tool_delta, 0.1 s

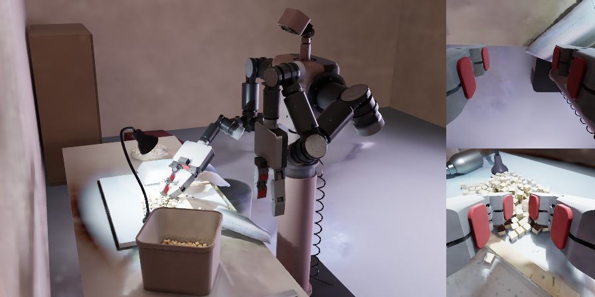R -223 823 1726, -50 52 -69, -80 2 60, 30. L 146 698 1396, 1 100 3, -34 -3 94, 105. Camera 851, 0 34 94, 100 0 0

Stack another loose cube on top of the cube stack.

R498501502500500500502 L499502501500500500501
